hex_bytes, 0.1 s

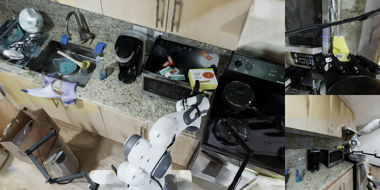R 335 1282 867, 22 19 96, 4 -98 18, 47. Camera 1617, 0 85 53, 100 0 0

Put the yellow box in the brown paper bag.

7FB86E7D58248297E1EA2
